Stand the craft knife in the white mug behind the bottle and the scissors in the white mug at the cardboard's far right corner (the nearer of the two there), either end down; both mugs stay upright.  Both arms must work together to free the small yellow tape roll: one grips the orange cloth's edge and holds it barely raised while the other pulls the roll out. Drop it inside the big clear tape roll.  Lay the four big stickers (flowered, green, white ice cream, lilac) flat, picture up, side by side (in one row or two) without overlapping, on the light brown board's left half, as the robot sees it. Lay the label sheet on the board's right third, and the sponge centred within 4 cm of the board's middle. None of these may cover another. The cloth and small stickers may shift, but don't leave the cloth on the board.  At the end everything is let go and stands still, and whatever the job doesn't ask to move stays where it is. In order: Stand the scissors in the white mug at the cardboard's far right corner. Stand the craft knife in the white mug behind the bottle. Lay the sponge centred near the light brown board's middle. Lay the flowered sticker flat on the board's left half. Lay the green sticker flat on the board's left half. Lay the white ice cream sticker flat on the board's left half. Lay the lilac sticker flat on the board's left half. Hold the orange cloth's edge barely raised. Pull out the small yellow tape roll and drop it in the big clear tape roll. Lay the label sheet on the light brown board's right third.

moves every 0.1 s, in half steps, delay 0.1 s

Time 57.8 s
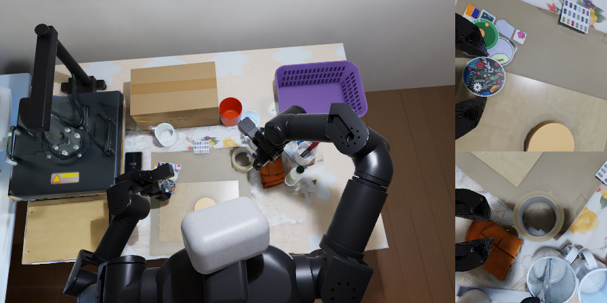C573 R532800332500600500575500566024e578671309 L439817310532594511532500405060e400752223

L509506434500488498500
L508516444500492498500
L505524456500494500500
L504524470
L503518482
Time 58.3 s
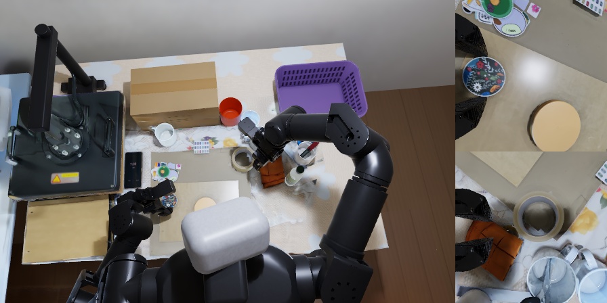C573 R532800332500600500575500566024e578671309 L440821298531594514539501408060e402751210

L501512492
L500512496
L500508498498500498514
L500504498498500498508
L498500500500498500505
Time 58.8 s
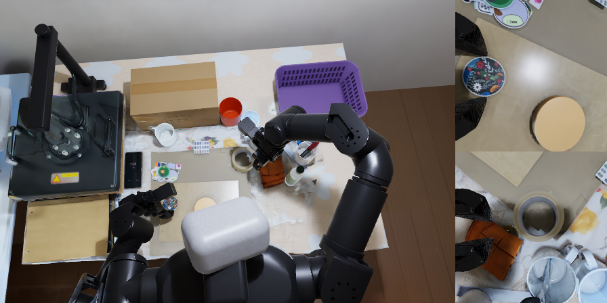C573 R532800332500600500575500566024e578671309 L440823297531594513539500408067e403751209

hold
hold
hold
L500492500
L500484500
L499470508500500500507
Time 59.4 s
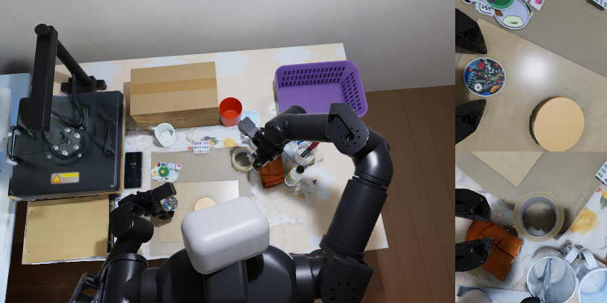C573 R532800332500600500575500566024e578671309 L440821297532594513539500408068e402751209

L497460518500500500507
L497470518502502500506
L499488508
hold
hold
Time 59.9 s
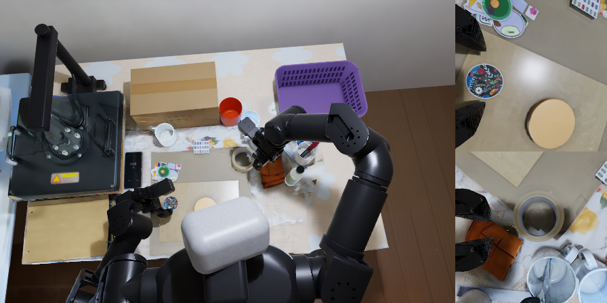C573 R532800332500600500575500566024e578671309 L440817300532594513538500408074e400751215

hold
L497504512500504502500e497502514
L495512542500512502500e490504547
L484518581500522500500e484504585
L468514610500526500500e480498611
L453500619500522502500e479488619
L452488607502518502500e480480603
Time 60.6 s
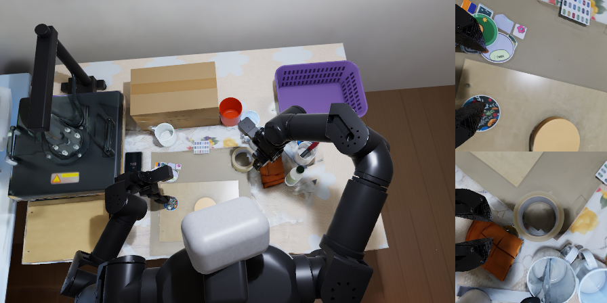C573 R532800332500600500575500566024e578671309 L436819318534594507522499402074e398751228

L464486574502510502500e487482567
L482492533e494490530
L498500506
hold
hold
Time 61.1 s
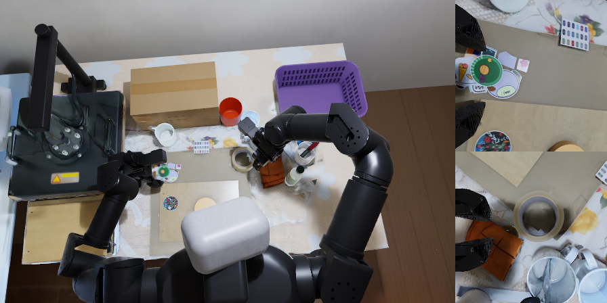C573 R532800332500600500575500566024e578671309 L432817327534594506517500402074e396748240

hold
L499514510500500500484
L498524522500500500484
L501518518500500500487
L501512508500500500494
L502514504
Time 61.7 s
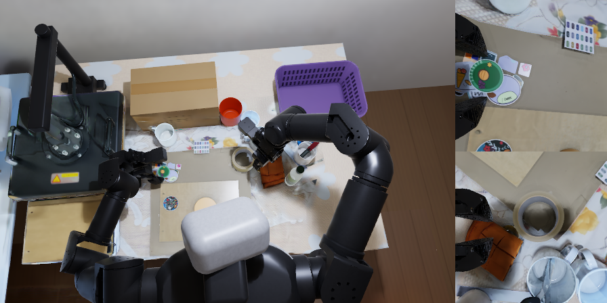C573 R532800332500600500575500566024e578671309 L431821330533594506517500401058e397749242

L504514502
L504508500
L504504502
L502502502
L502502502500500500489
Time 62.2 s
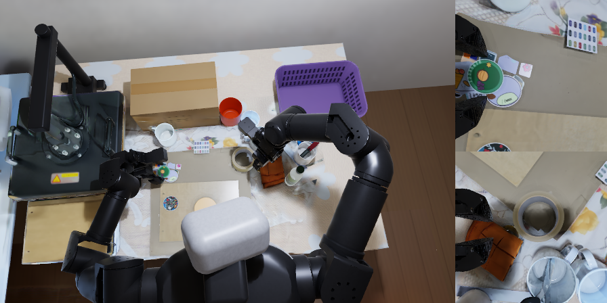C573 R532800332500600500575500566024e578671309 L431823330533594506517500401058e398749242

L502500502500500500489
L502500502502500500491
L502500500500500500495
L502500498500500500495
L502502498500500500495
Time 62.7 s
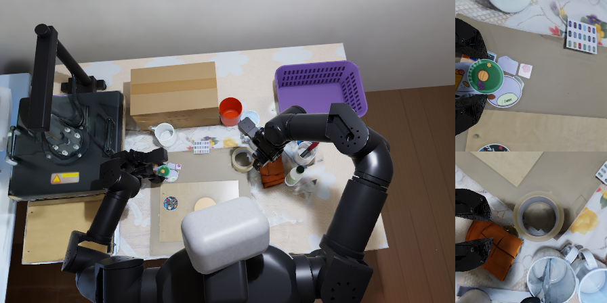C573 R532800332500600500575500566024e578671309 L431823330533594506517500401052e398749242

L500494500500500500505
L500488500
L500474500
L496464502
L494474504
L494488504
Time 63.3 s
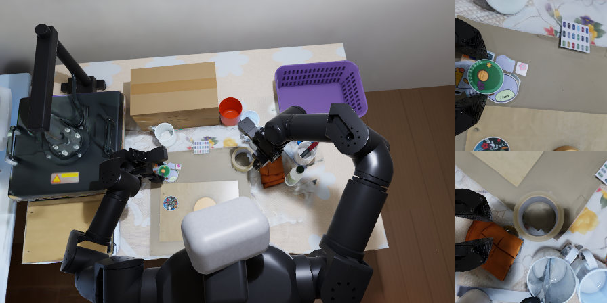C573 R532800332500600500575500566024e578671309 L432818330534594506517500401052e397749242

L496496502
L496498502
L496498502
L496498502
L496498502
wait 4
L507500490500498500500
L513500483
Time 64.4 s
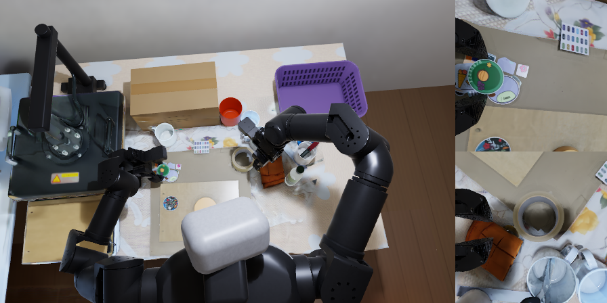C573 R532800332500600500575500566024e578671309 L432817329533594506518500402052e397749240

L529502466500494498500
L536502452500490500500
L546502443500490498500
L552500444500490498500
L550502444500490498500
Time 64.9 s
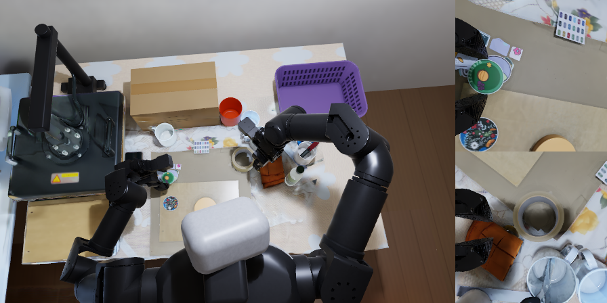C573 R532800332500600500575500566024e578671309 L438817320532594509527500404052e398751233

L552502442500490498500
L553504438498490498500
L555502440498492498500
L552504442500492498500
L552506444500492498500
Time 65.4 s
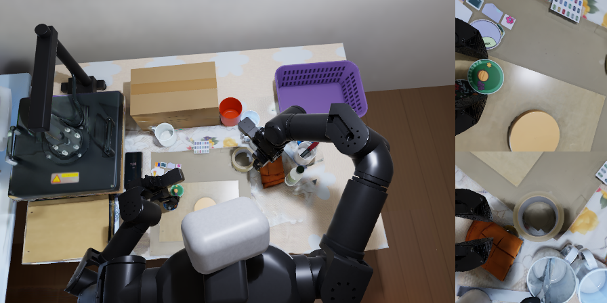C573 R532800332500600500575500566024e578671309 L450817305531594513537501407052e402754223

L546516449498494498500
L537524459
L524524472
L517520481
L511514493
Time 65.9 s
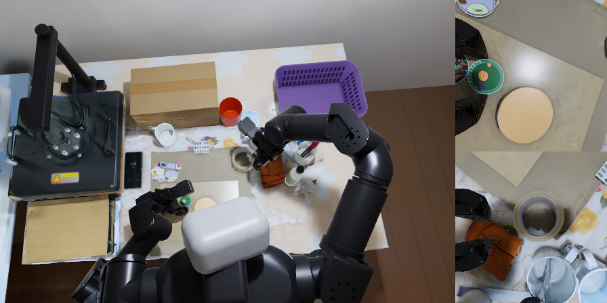C573 R532800332500600500575500566024e578671309 L455821299531594514539501408052e405755217

L506512494
L504508496500500498514
L504504496500500498508
L504502496500500500505
L504502498
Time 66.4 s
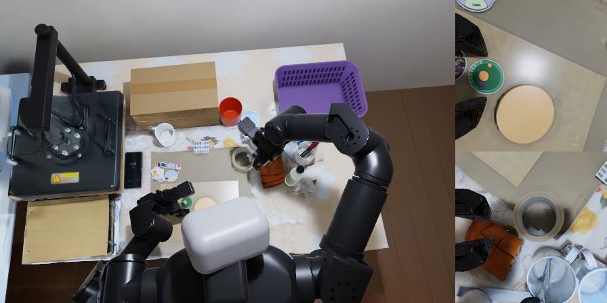C573 R532800332500600500575500566024e578671309 L455823299531594514539501408060e406755216

L506502496
L506500498
L504492498
L502484498
L499470508500500500515
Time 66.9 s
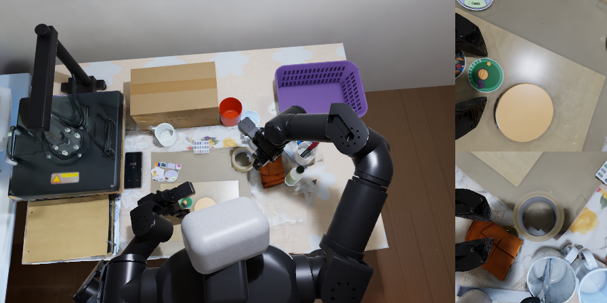C573 R532800332500600500575500566024e578671309 L456821298531594513539500408060e406755217

L497460518500500500515
L499470516502500500512
L499488508
hold
hold
